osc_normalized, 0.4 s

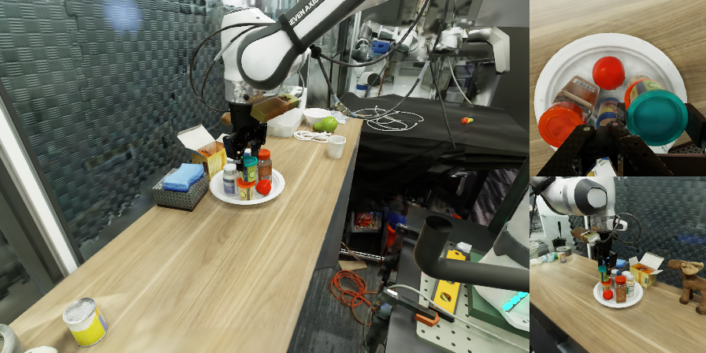R 612 46 113, -2 0 -100, 12 99 0, 51. Camera 246 588 470, 43 -74 -52, -86 -50 0

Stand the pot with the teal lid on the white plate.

[0.000, 0.002, 0.004, 0.000, 0.000, 0.000, 0.73]
